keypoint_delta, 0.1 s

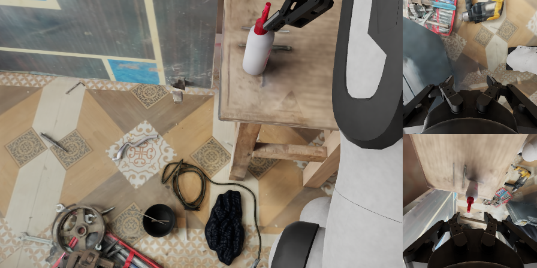R 102 361 370, -47 88 6, 10 12 -99, 62. L -129 731 -424, -4 100 -1, 96 3 -27, 85. Camera 1057, 0 92 40, 100 0 0

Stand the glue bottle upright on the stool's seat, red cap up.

R482462504498502499499498490
